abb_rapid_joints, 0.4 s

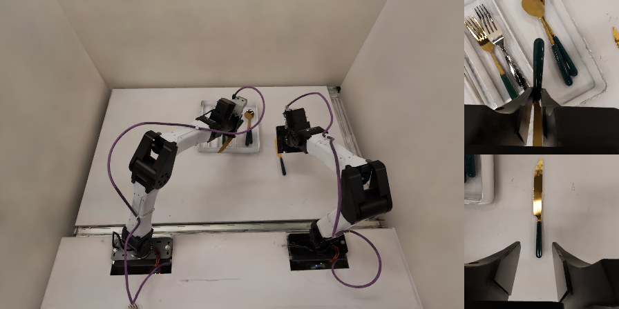R joints 15 88 58 -27 7 9, 350 -226 108, 56 4 -83, 6 -100 0, 44. L joints -36 123 92 -10 -1 -5, 456 -27 93, 62 -43 -66, -53 -84 5, 10. Camera -186 10 954, 52 -2 -86, -3 -100 1
T_ROB_R: MoveAbsJ [14.8,87.9,58.0,-26.9,6.5,9.4], vmax, fine, tool0;
T_ROB_R: g_MoveTo 43.9;
T_ROB_L: MoveAbsJ [-36.4,123.5,91.8,-10.3,-1.2,-4.9], vmax, fine, tool0;
T_ROB_L: g_MoveTo 9.5;

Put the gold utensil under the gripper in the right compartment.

T_ROB_R: MoveAbsJ [14.0,91.1,54.5,-23.1,5.1,9.1], vmax, fine, tool0;
T_ROB_R: g_MoveTo 44.6;
T_ROB_L: MoveAbsJ [-39.1,140.6,123.0,-23.6,-21.6,-23.7], vmax, fine, tool0;
T_ROB_L: g_MoveTo 0.0;
